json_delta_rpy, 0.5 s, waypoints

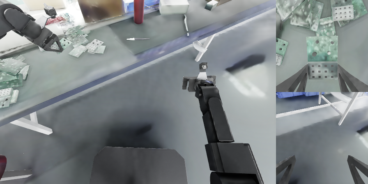R 607 -269 -82, 83 -10 -55, -2 -99 15, 99. L 617 373 85, 31 -15 -94, -52 -85 -3, 54. Base. Camera 216 26 437, 50 0 -87, 3 -100 2

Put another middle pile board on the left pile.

{"right": {"position": {"x": 0.1, "y": 0.0, "z": 0.2}}, "left": {"position": {"x": -41.2, "y": 38.3, "z": 8.5}, "rotation": {"roll": -0.4, "pitch": 1.2, "yaw": 16.6}, "grip": 0.43}, "base": {"forward": 0.0, "left": 0.0, "turn_left": -0.1}}
